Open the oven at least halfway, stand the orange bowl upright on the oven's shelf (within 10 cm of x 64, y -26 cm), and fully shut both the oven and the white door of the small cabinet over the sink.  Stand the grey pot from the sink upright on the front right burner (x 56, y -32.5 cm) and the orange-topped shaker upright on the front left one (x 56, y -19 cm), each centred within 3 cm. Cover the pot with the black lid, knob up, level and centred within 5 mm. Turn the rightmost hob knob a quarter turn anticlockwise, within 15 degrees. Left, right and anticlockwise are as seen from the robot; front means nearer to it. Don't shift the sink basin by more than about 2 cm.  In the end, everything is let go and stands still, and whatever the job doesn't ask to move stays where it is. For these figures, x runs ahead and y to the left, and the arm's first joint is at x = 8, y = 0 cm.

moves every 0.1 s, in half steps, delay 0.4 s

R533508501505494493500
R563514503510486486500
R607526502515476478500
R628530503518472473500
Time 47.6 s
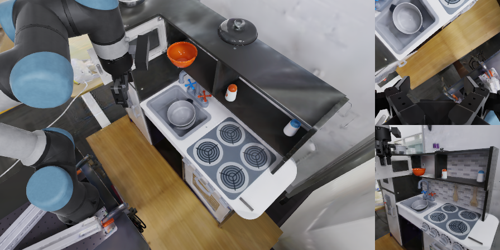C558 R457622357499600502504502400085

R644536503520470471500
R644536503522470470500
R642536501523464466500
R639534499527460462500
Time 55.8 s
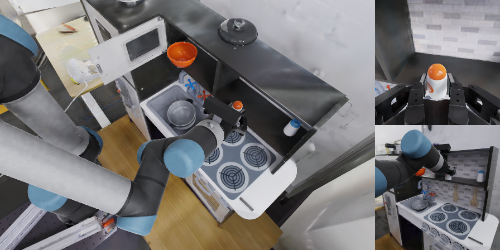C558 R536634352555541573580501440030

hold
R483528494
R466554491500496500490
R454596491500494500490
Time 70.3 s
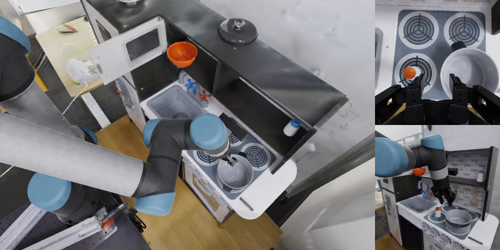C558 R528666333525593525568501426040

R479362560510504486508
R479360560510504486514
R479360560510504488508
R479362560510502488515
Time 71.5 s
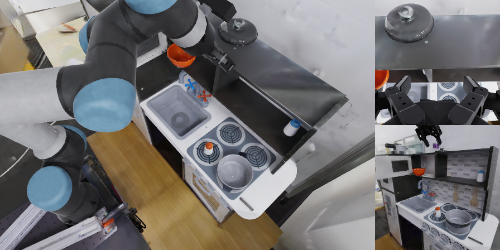C558 R520595367546580538563500422083

R530492562
R514494528
R506496515
hold
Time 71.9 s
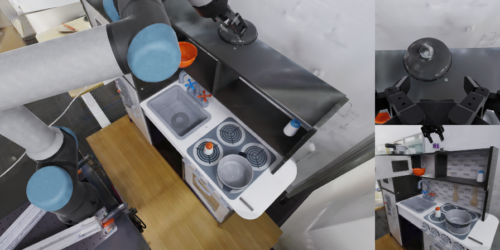C558 R528588389548579538563500422085

hold
hold
hold
hold
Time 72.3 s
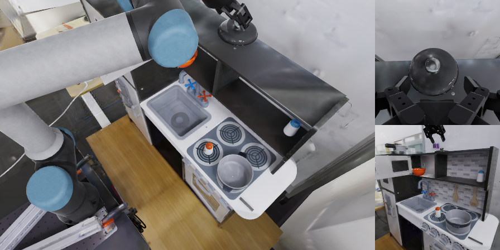C558 R531587394548579538563500422085

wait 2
R513506516500500500489
R525512533500500500489
R533520542500500500481
R530520536500498500491
R520522525500498500489
R515522516
R507524509500500500495
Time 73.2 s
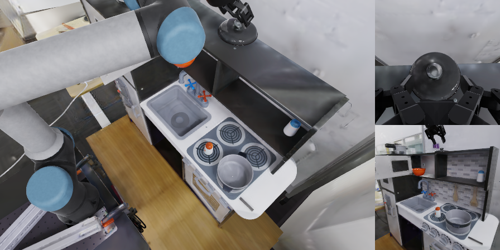C558 R534588398548579538563500422073

R507526507
R503520504
R502512502
R500504500
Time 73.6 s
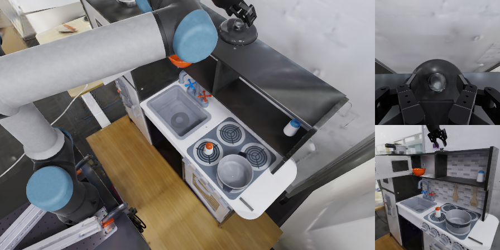C558 R537592402548579539563500422062

hold
hold
hold
R500502500500500500460
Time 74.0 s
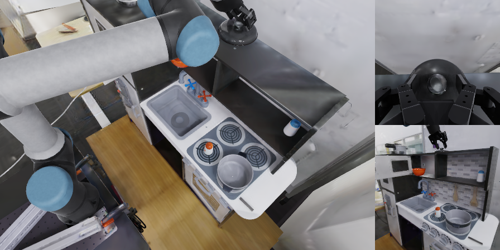C558 R538595403548579539563500422060

R500502500500500500460
R500502500500500500460
R500502500500500500460
R500502500500500500471
R500502500500500500471
